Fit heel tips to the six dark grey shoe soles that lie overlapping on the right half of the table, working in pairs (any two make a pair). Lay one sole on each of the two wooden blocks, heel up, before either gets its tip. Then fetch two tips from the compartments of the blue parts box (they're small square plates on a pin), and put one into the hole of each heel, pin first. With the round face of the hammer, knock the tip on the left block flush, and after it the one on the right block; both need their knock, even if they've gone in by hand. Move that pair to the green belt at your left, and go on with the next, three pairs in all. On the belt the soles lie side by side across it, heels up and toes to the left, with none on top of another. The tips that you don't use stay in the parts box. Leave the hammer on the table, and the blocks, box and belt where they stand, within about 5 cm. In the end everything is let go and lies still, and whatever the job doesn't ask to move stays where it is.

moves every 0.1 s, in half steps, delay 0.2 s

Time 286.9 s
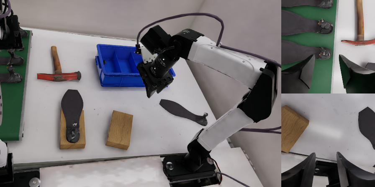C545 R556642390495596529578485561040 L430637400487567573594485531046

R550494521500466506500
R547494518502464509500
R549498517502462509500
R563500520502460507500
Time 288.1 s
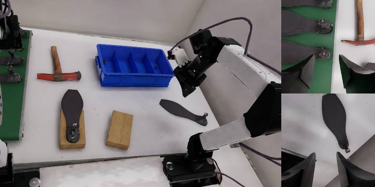C545 R591642400493596525559484579040 L430637400487567573594485531046

R547504504506470510500
R544506499506466510500
R544508497506464510500
R559510496506464510500
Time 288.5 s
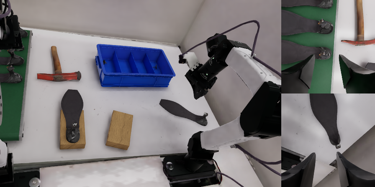C545 R605643401491597525553483583040 L430637400487567573594485531046

R544508497504470507500
R537516499506464508500
R537526501504462509500
R547536502503462511500
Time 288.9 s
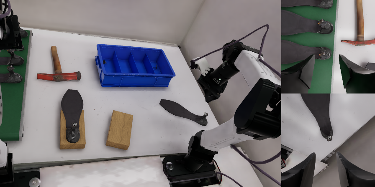C545 R616644401491596525547482586040 L430637400487567573594485531046

R538532506504468509500
R512540509508470510500
R494542515510476511500
R490544516512482511500
